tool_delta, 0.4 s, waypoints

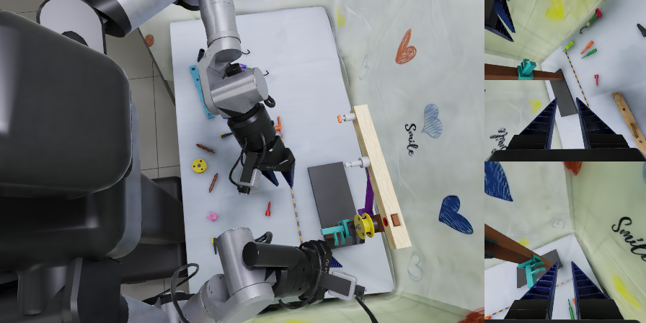R 208 717 -52, 78 63 -7, -21 16 -96, 28. L 101 763 157, 41 73 -56, -78 59 21, 40. Camera 970, 0 96 27, 100 0 0

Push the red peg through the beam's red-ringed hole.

R500501501500500500501 L501585605470459488501
